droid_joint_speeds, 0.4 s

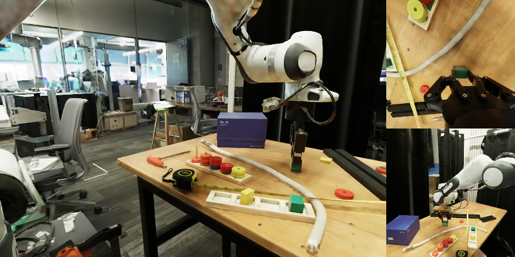R joints 9 43 -11 -85 9 127 51, 710 7 39, -2 1 -100, 83 55 -1, 40. Camera 78 -301 271, 61 76 -21, 78 -63 -2

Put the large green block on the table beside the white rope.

[0.00, 0.00, 0.00, 0.00, 0.00, 0.00, 0.00, 1.00]
